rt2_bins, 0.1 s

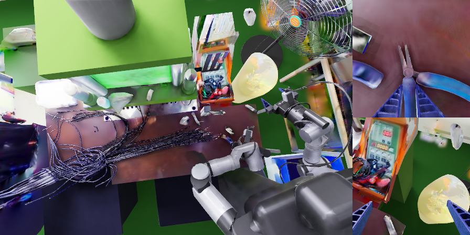R 435 -229 204, 79 10 -60, 13 -99 0, 103. L 235 -12 17, 13 -11 -99, -63 -78 0, 20. Camera 407 302 1316, 10 -4 -99, -39 -92 0

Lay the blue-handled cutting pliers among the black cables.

0 128 128 128 128 128 128 0 128 128 136 128 128 128 255
